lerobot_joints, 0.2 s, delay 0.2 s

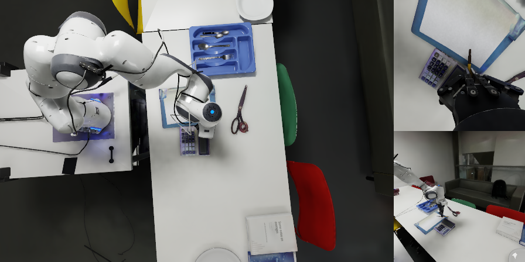R joints 33 33 -40 -120 35 139 24, 563 -68 77, -3 0 -100, 80 59 -3, 8. Camera 511 -181 1136, 1 6 -100, 100 -5 1
{"j1.pos": 33.2, "j2.pos": 33.2, "j3.pos": -40.0, "j4.pos": -119.6, "j5.pos": 34.6, "j6.pos": 139.2, "j7.pos": 23.8, "grip.pos": 9}

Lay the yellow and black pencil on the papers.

{"j1.pos": 41.0, "j2.pos": 23.3, "j3.pos": -40.2, "j4.pos": -131.6, "j5.pos": 29.6, "j6.pos": 146.7, "j7.pos": 17.7, "grip.pos": 0}
